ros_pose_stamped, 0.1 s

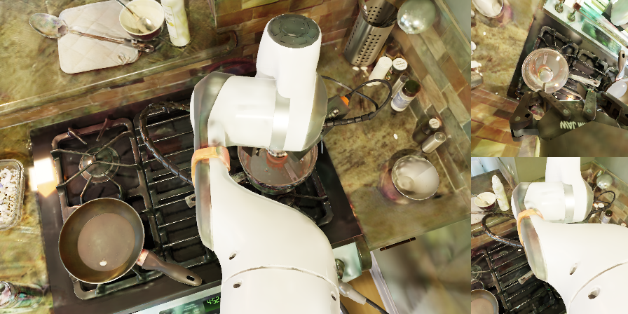R 450 -188 277, 0 3 -100, -48 88 3, 78. Camera 145 -30 1041, 35 -10 -93, -27 -96 0
pose: {position: {x: 0.4504, y: -0.1881, z: 0.2774}, orientation: {x: -0.249, y: 0.968, z: 0.016, w: 0.004}}
gripper: {position: 0.0777}

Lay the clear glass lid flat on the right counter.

pose: {position: {x: 0.4615, y: -0.2100, z: 0.2753}, orientation: {x: -0.265, y: 0.964, z: 0.005, w: -0.001}}
gripper: {position: 0.0778}
